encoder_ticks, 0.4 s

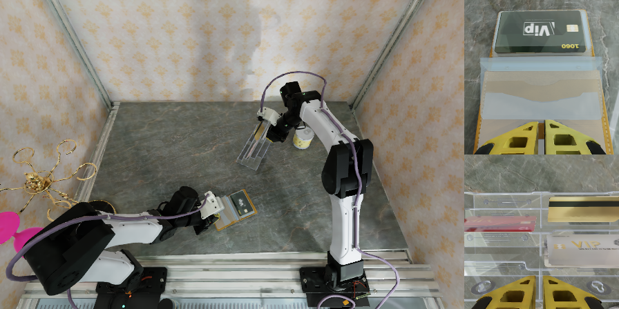R joints 13 129 119 -64 -17 -47, 476 -138 103, 18 36 -92, 89 -45 0, 2. L joints -38 82 18 21 17 18, 202 57 17, 32 -67 -66, -90 -43 -1, 0. Camera -100 21 829, 56 -2 -83, 0 -100 2
2200,3516,3397,1322,1850,1509,2,1619,2977,2248,2282,2239,2249,0

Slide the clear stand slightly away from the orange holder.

2200,3518,3403,1311,1846,1512,12,1618,2982,2245,2255,2229,2249,0
